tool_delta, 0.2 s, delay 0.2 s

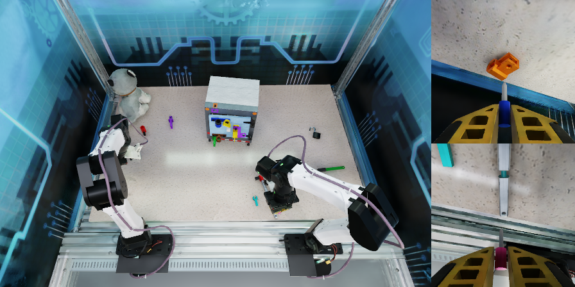R 216 909 257, 5 97 -25, 97 2 26, 9. L -432 908 455, -51 86 -3, 33 16 -93, 9. Camera 984, -1 86 51, 100 1 0

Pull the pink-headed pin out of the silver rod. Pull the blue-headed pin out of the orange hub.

R500500500500500500491 L499502499500500501491
